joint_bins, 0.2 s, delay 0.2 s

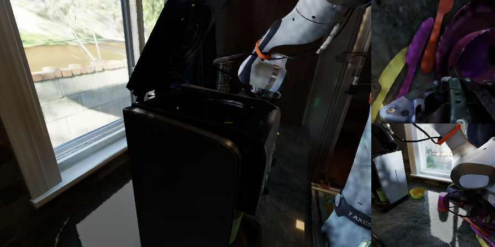R joints -15 9 -33 -137 35 154 24, 375 -407 60, 28 -6 -96, 93 -21 29, 2. Camera 240 538 446, 41 -83 -39, -90 -44 0

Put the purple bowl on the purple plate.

128 128 128 128 128 128 128 0
